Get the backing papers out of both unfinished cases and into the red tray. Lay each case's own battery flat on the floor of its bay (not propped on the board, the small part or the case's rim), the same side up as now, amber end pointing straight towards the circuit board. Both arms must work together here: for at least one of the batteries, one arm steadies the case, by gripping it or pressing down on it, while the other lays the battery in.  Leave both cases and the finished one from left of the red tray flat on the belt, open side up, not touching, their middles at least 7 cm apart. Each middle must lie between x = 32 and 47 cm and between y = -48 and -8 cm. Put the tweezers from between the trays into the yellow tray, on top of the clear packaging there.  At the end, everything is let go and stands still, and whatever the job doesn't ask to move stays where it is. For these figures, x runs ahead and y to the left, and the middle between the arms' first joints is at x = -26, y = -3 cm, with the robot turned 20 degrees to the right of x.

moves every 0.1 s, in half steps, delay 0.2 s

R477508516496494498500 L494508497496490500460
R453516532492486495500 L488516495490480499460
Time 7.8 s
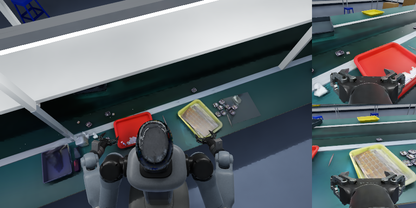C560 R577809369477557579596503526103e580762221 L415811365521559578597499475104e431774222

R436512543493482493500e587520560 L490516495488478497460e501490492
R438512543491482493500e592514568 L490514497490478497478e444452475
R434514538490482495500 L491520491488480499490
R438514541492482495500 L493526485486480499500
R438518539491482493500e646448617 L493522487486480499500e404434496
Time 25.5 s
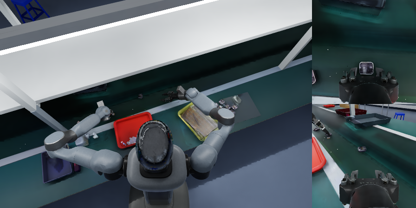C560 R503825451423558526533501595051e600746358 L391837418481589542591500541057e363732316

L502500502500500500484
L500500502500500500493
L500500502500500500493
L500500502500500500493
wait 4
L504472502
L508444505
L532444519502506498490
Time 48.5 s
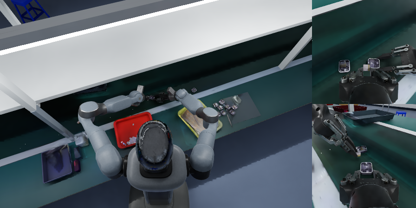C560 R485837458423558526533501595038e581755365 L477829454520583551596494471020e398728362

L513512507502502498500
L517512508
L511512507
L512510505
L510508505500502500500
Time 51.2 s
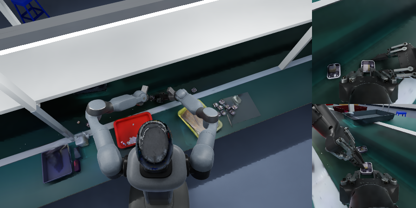C560 R485837457422557526532501595038e581755365 L483836456520585548594497467020e407730367

L498504502493498507500e531478515
L496504500
L498504498
L498504498
L498504498
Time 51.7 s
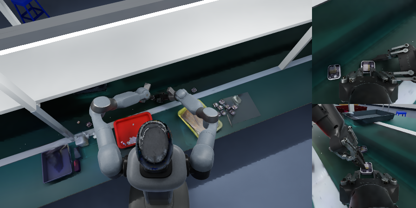C560 R485838457422557526532501595038e581755365 L483836457515589544595501468020e413726370

hold
hold
hold
L500500500500502500514
hold
hold
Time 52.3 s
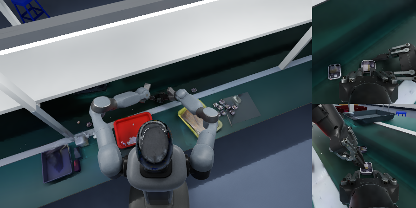C560 R485838457422557526532501595038e581755365 L483836457514589544595501468020e413726370

L496504498500500500496
L494504499500498502492
L494504499500498502494
L498504498
L498504498
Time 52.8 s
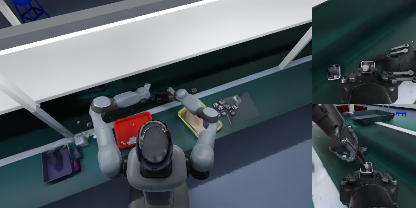C560 R485838457422558526532501595038e581755365 L483836457514589544595501467025e413726370

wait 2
L500496500
L502488500
L498476498
L496466498
L496456502502500498510e494456499
L504450502502502498510e498452500
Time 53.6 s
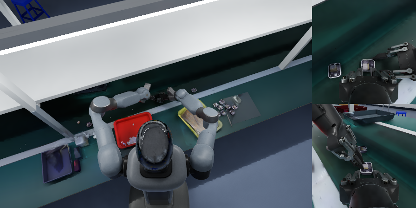C560 R485838457422558526532501595038e581755365 L482835456513589543595501468024e412725370

L505462506502502500508
L508480505
L506490505
L505490506
L505490506
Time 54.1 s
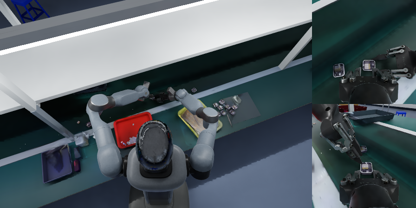C560 R485837458423558526533501595038e581755365 L481829455514589542594501467034e411719370

L506490505
L506490505
L506492503
L504496502
hold
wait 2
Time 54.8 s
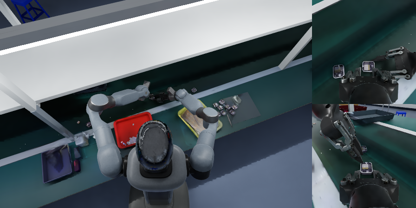C560 R485837458423558526533501595038e581755365 L482828456514589543594501467034e411718370

R500500500500500500517 L473500488502492500518
R500500500500500500517 L448500473500484500518
R500500500500500500513 L435502462498482500514
L439500461500484500500
L437502460500484500500
L439504459498482500500
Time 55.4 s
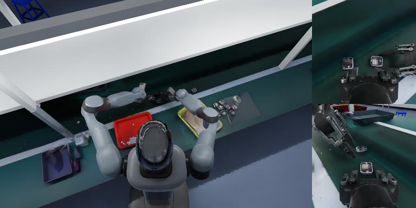C560 R485838458423558526533501595053e581755365 L472828452509589545598501478051e404718366

R508494497 L439504461498482500500
R517488493 L439502461500482500500
R523482494 L435502462500482500500e449514461
R521480494 L439502461498484500500e451518460
R519480492 L441504461498482500500
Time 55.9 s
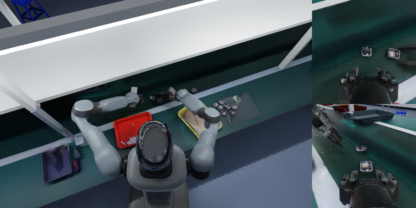C560 R488836457423558526533501594053e584754364 L455828443502589546600501495052e392717358

R519482492 L441504461500482500500
R519480490502502502500 L439504461500482500500
R521480488 L437506458498482500500
R526480482500504500500 L439504461498482500500e460516454
R526480480 L437502462500482500500e460518450
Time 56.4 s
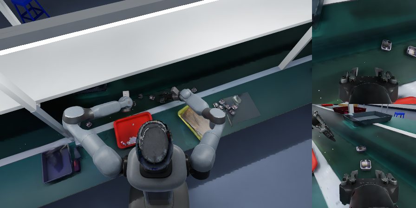C560 R494832455423557527534500594053e591752361 L439828434494589546599501511052e381719348

R524476478500504502500 L439504463500482498500
R526478478500506502500 L439502463498482500500
R526480476500506502500 L437502462498482500500
R524484474 L439502463500482500500
R524484474500504500500e537500467 L435502462500482500500e470514447
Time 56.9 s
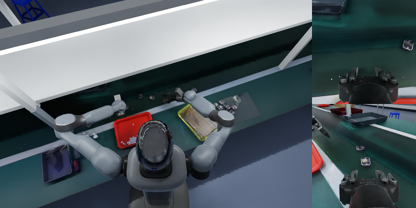C560 R502828451424557531538500592053e602749355 L423828426487589544596501528052e373721337

R528482476500506500500e537502465 L439502463498482500500e472516447
R526482474500506502500 L437504460498482500500
R526482476 L439504463500482500500
R526482476500504500500 L437504462500482500500
R528482476500506500500 L437504460498482500500
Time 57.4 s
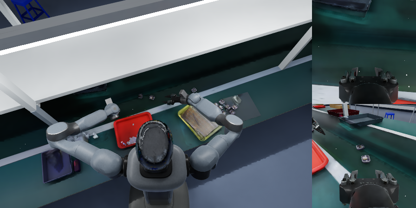C560 R509824445426557535543500590053e611748348 L407827417480589541590501543052e366723325

R526482474500506502500 L435504460498482500500
R526484474500506502500 L435504462500482500500
R526484476 L435504460500480500500
R526482476500504500500 L437504460498480500500e488508453
R528482476498506500500 L437504460498482500500e490510453
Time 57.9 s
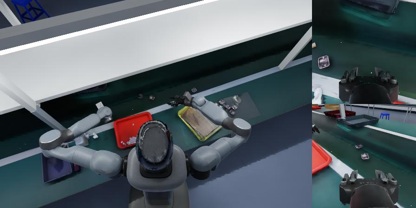C560 R517819440428557539548500588053e618744340 L390827409473589538582500557052e362722314

R528482476498506500500 L435504462498482500500
R526482476500506500500 L433504462498480500500
R526482476e523496462 L435502464500480500500
R514490483e512502475 L458502476500488502500
R513492487500504502500 L466504481500490500500
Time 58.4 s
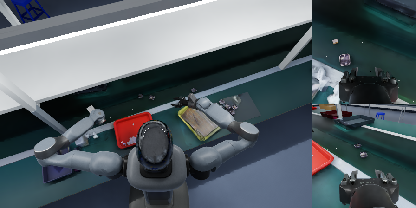C560 R525815435430558543552500585053e625741332 L375828400468589532571500570052e359723303

R515492485 L462506479500490500500
R519492484 L454508476498488500500
R507492491 L473508486498492500500
R505494492500502500500 L479508488498494500500
R507494491 L479508486500494500500
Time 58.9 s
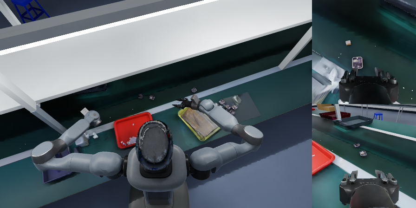C560 R529813432431557544554500584053e628739327 L365828396465589529564500577052e359722298

R509494491 L475508486500494500500
R507496493500502502500 L479508488498494502500
R505496494 L483506490
R505498494 L489506491498496500500
R505496494 L489506491
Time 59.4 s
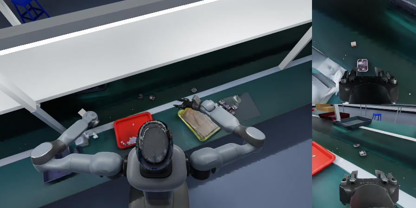C560 R531811431432557545555500583053e629738324 L361829394463589527560501580052e359722297

R503496494500502500500 L485506491
R503496494 L485506491500496500500
R500498496 L491506491
L497506494
L499504494
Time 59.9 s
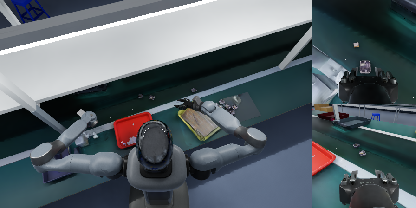C560 R532811430432557546556500583053e630737323 L358829393463589527558500581052e359722296

L499504494
L499504494
L498504496
L498502498
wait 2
L496514502
L494522503
L492524503
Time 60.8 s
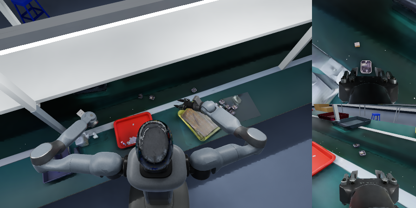C560 R532811430432557546556500583053e630737323 L358830393463589526558500581052e359722296

L494514505
L494512503
L495510506
L496512504
L498510504
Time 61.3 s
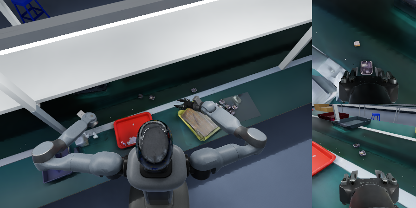C560 R532811430432557546556500583053e630737323 L356835393463589526558500582052e359723299

L498508504
L498508504
L498508502
L498506500500500500478
L500502502500500500478
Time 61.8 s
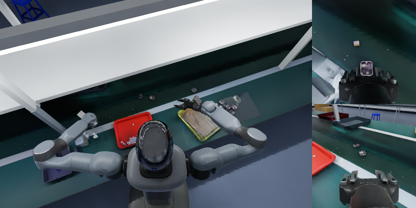C560 R533811430432557546556500583053e630737323 L355837394463589526558500582052e359723300

L502500502500500500484
L502500502500500500493
L502500502500500500493
L502500502500500500493
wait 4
L506472505
L510442505
L532444519502504500490
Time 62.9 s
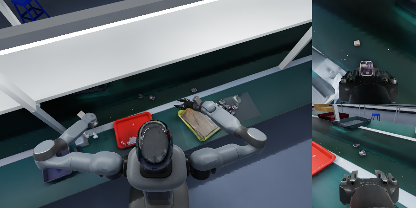C560 R533811430432557546556500583053e630737323 L355837393462589525558501582038e359723301

L556468527502508500490
L569488532500510500490
L567492532500508500490
L567496532500508500490
L567496532502508500490
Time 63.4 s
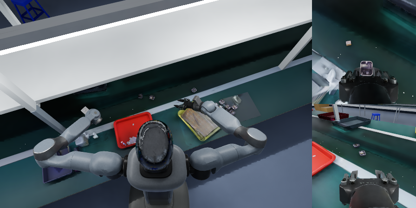C560 R533811430432557546556500583053e630737323 L366829398463589527561501579038e360723303

L567496532502508500490e511522539
L568496530500508500490e513524539
L566500528500506500490
L566500528500506500490
L566500528500508500490
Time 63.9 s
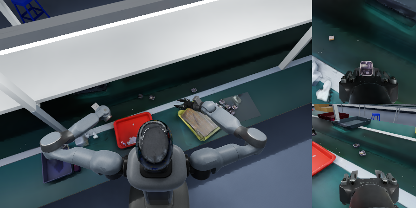C560 R533811430432557546556500583053e630737323 L383829406465589530566501575038e362727314

L564498530500508500490
L562498531500506500490
L564496532502506500490
L564496532502506500490
L561496533500506500490
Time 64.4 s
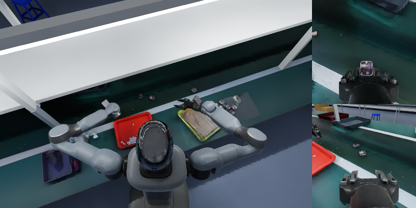C560 R533811430432557546556500583053e630737323 L401829413468589531571501570038e367730327

L561496533500506500490e530520545
L561494533502506500490e530520543
L564500530502508500490
L562500531500508502490
L560498531500506502490
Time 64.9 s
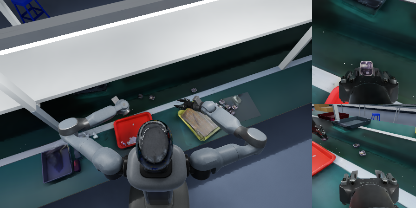C560 R533811430432557546556500583053e630737323 L418829421470589534575501566038e375734339

L561496533502506500490
L561496533502506500490
L561496533500506500490
L561496533500506500490
L559494533502506500490e546490544
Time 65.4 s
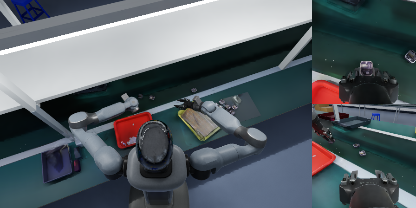C560 R533811430432557546556500583053e630737323 L435830428472589536580501560038e385736350

L561496533502506500490e550488545
L559496535502506502490
L557504533500506502490
L550508528
L531508519500502500490
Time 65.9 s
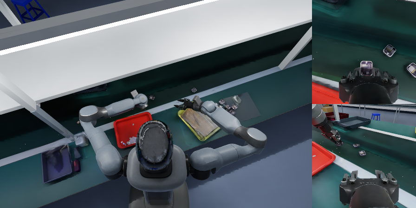C560 R533811430432557546556500583053e630737323 L452829436475589538583500555038e397736360

L523514514500504500490
L521516514e525494514
L521516512e527492516
L511510513502502502490
L509508511
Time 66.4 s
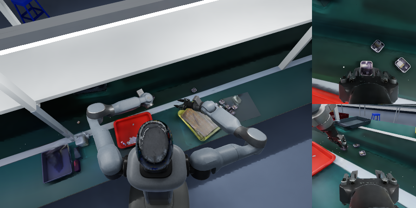C560 R533811430432557546556500583053e630737323 L461833439476589538585501552038e406737365

L505506506
L502508504
L498510504
L500512504
L500512504
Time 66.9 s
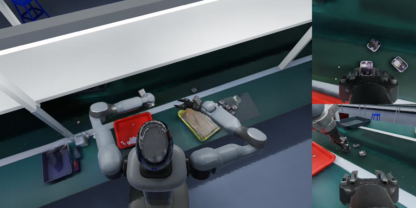C560 R533811430432557546556500583053e630737323 L464835441476589539585501552038e409738367

L500510504e506494505
L498506502e504492504
L498498504500502500514
L496498502500502500511
L496498502500500500508
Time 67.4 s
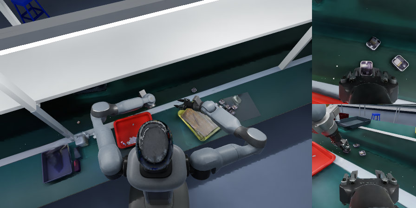C560 R533811430432557546556500583053e630737323 L465838441476589538586501551039e410738368

L496498502
L496498502
L498498502
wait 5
L500482502
L500466502
L502472502502516500467
L502490498500534500467
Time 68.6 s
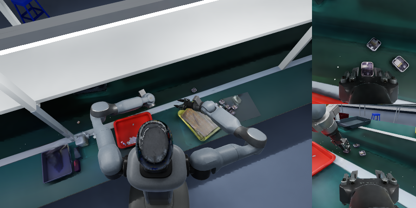C560 R533811430432557546556500583053e630737323 L464836442476589538586501552047e409737367

L497502494498540500476
L498500498500538500492
L500500498500538500500
L500502496500540500500
L498500496500540500500e462498475
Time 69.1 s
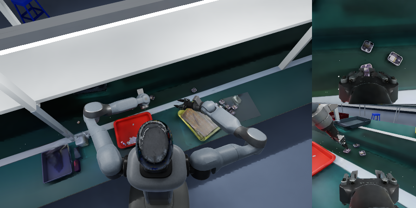C560 R533811430432557546556500583053e630737323 L464833442488589544597501525015e401732364

L498500496500540500500e464500475
L501502494500538500500
L499502494498538500500
L498500496498538500500
L494500501500538500500
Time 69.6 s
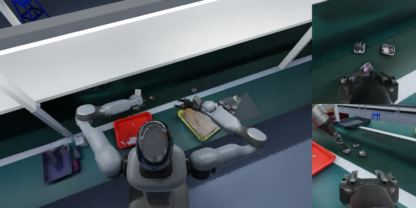C560 R533811430432557546556500583053e630737323 L464833442505589546599501488015e393730358

L494502499500538502500
L492502499500536502500
L494500499500536500500
L492500499500538500500e504456504
L492500501500538500500e511450511
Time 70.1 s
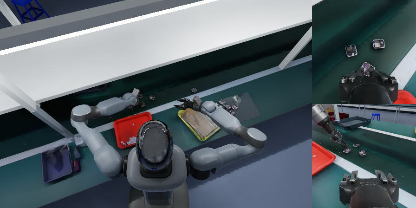C560 R533811430432557546556500583053e630737323 L464832441520589541589501454015e389725356

L492498505500538502500
L492500503500536502500
L492500503502536502500
L494500503500538500500e523474516
L494500503500538500500e527478518
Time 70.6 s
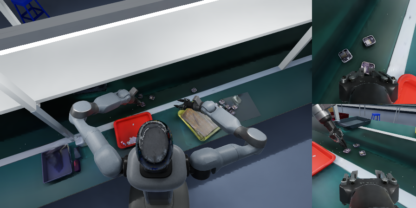C560 R533811430432557546556500583053e630737323 L463832441533589531567501426015e391717357

L489498507502522502500
L492500505
hold
hold
hold
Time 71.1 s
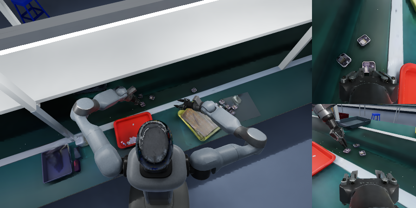C560 R533811430432557546556500583053e630737323 L462832441539589524551501414015e394714360

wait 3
L502510502
L502516502
L502516500
L500512500
L500512502
L498514500
L498512500
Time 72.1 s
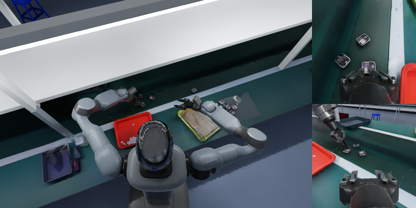C560 R533811430432557546556500583053e630737323 L463835442539589524551501414015e395715361

L498510500
L500508500e509496507
L500506500e509494507
L500504500500500500493
L500504500500500500493
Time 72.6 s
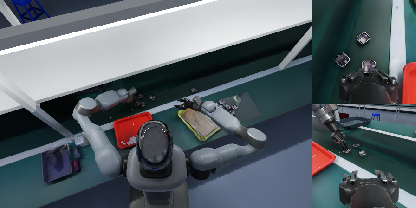C560 R533811430432557546556500583053e630737323 L463837442539589524551501414015e396716361

L498504498500500500495
L498504500
L498504500
L498504500
L498504500
L498504500
L498504500
L498502500
hold
L498504500
L498504500
L498504500
L498502500
L498500500
L500498500
L502496500
L506492501
L504478498
L506464499
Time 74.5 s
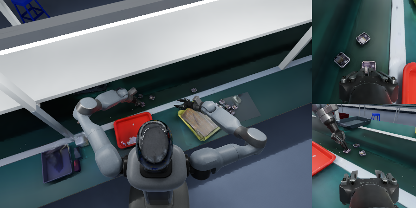C560 R533811430432557546556500583053e630737323 L463837442539589524551501414009e396715361

L488456481500488498500
L473456464502480498500
L467466445502478498500
L475470440500478496500
L474480433500478496500
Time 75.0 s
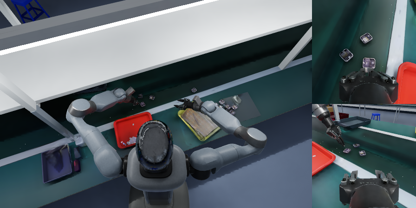C560 R533811430432557546556500583053e630737323 L458829438536589530560503420009e389711355

L473486435502478496500e451486442
L474494431500478496500e457488444
L472496433502480498500
L469498435502478496500
L472496433500478496500
